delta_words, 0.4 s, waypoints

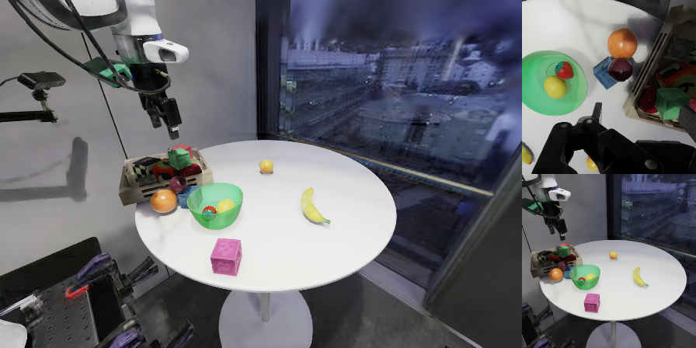R -252 158 514, -5 99 16, -74 -14 66, 88. Camera 400, 0 48 88, 100 1 0

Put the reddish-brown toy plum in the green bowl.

R left 6 down 133 away 9 tipnear 9 tipright 3
